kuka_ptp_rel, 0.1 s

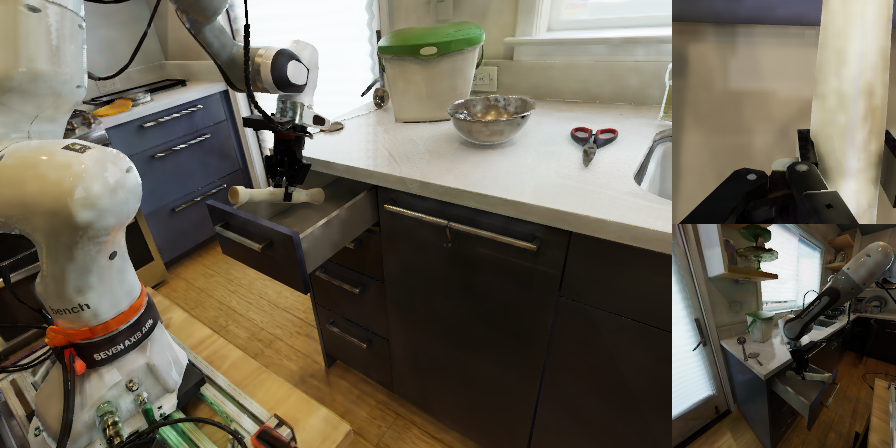R joints 22 25 -7 -113 9 111 8, 463 154 -47, -45 -2 -89, -2 100 -1, 35. Camera -84 -563 374, 61 61 -51, 65 -75 -13

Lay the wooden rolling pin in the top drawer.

PTP_REL {A1 0.31, A2 -0.85, A3 -0.23, A4 -1.04, A5 -0.57, A6 3.69, A7 0.42}
GRIP(0.2)
